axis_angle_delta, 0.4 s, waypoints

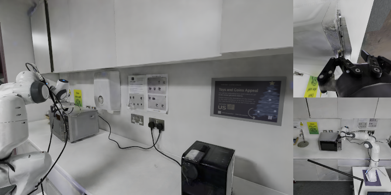R 604 -392 260, 51 -3 -86, 9 100 2, 61. Camera -760 80 555, 63 -77 -13, -78 -63 -1

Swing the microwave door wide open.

position: 1.8 4.3 -1.7; rotation: -0.53 -0.80 -0.27 2.8
